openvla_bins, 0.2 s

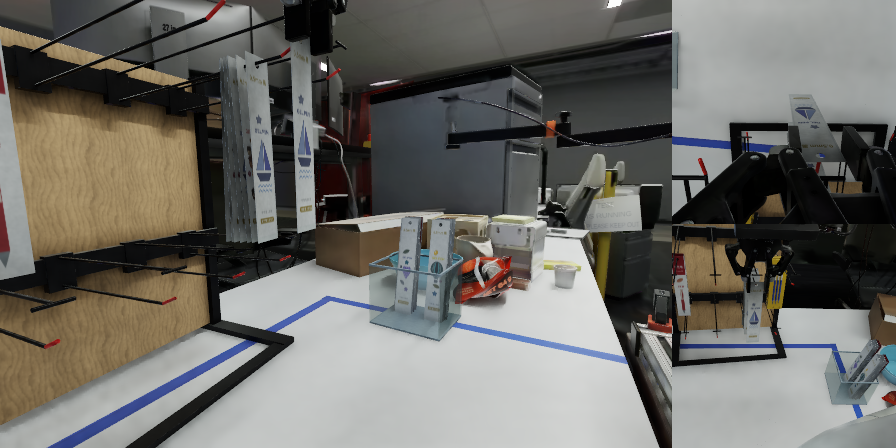R -23 -171 303, 2 99 14, -46 13 -88, 33. Camera 267, -2 -99 -13

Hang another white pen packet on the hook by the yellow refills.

128 128 128 128 128 128 0
